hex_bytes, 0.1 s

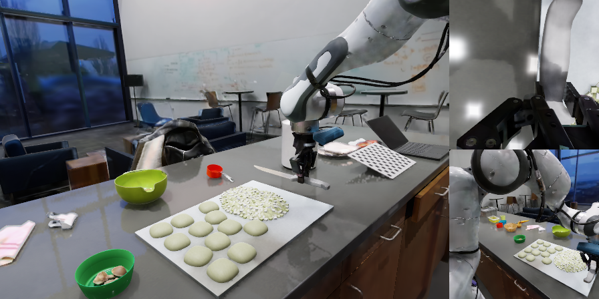R 259 346 870, 1 100 1, -73 2 -69, 29. Camera 429, -1 26 97, 100 4 0

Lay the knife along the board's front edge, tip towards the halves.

800800800800800800FEA
